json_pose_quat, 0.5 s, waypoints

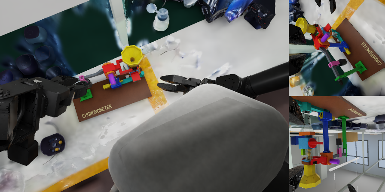R 323 -89 141, 50 86 8, -1 -8 100, 84. L 341 155 363, 38 -32 -87, 64 76 0, 21. Camera 145 34 873, 19 -7 -98, -34 -94 0
{"right": {"position": [0.323, -0.089, 0.141], "rotation": [0.179, 0.187, 0.653, 0.712], "gripper": 0.084}, "left": {"position": [0.341, 0.155, 0.363], "rotation": [0.243, 0.331, 0.907, -0.089], "gripper": 0.021}}

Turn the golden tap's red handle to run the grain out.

{"right": {"position": [0.329, -0.079, 0.140], "rotation": [0.182, 0.188, 0.649, 0.714], "gripper": 0.043}, "left": {"position": [0.340, 0.156, 0.363], "rotation": [0.243, 0.331, 0.907, -0.087]}}
